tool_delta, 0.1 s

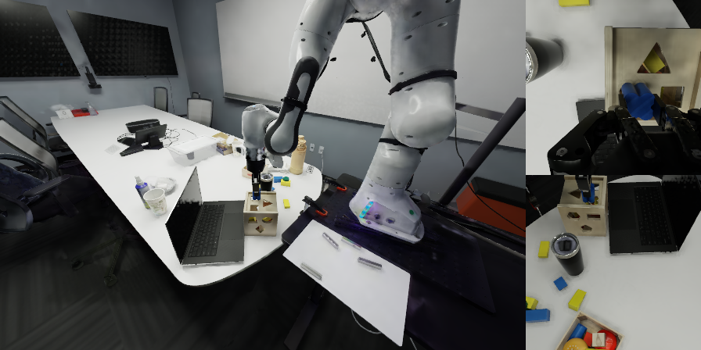R -17 452 573, 3 100 0, 0 0 -100, 35. Camera 628, 1 54 84, 100 -2 0

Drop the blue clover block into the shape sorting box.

R493501507501497500465
